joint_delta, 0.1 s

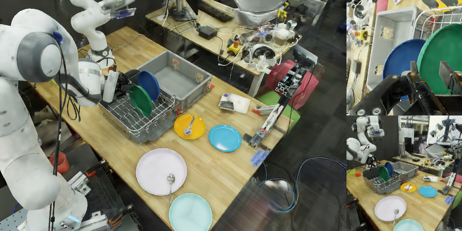R joints 7 10 36 -140 -106 136 29, 479 307 255, 81 -10 -58, -58 -29 -76, 36. Camera 156 -480 1048, 38 51 -77, 81 -59 0

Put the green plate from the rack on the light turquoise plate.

R531541518508412444532502
